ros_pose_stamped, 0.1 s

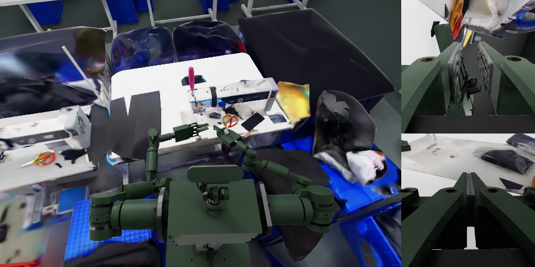R 626 -76 15, 78 51 -36, 55 -84 0, 0. L 599 -11 66, 34 -93 -10, 28 0 96, 20. Camera -188 42 1182, 55 -1 -83, -3 -100 -1
right_pose: {position: {x: 0.6255, y: -0.0757, z: 0.0150}, orientation: {x: -0.792, y: -0.236, z: -0.539, w: 0.163}}
right_gripper: {position: 0.0000}
left_pose: {position: {x: 0.5987, y: -0.0109, z: 0.0664}, orientation: {x: 0.708, y: 0.225, z: 0.028, w: 0.669}}
left_gripper: {position: 0.0195}

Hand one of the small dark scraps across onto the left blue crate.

right_pose: {position: {x: 0.6259, y: -0.0795, z: 0.0131}, orientation: {x: -0.774, y: -0.293, z: -0.526, w: 0.197}}
left_pose: {position: {x: 0.5988, y: -0.0107, z: 0.0666}, orientation: {x: 0.708, y: 0.224, z: 0.027, w: 0.669}}
left_gripper: {position: 0.0193}
